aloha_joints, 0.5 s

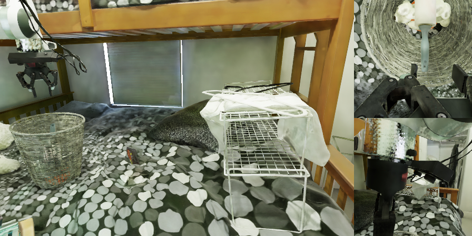R joints 29 1 40 -114 0 124 -10, 217 558 403, 3 14 -99, -98 20 0, 53. Camera 193 -470 560, 52 80 -30, 83 -55 -4
[0.501, 0.016, 0.699, -1.983, -0.007, 2.156, -0.183, 0.60]

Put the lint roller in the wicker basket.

done
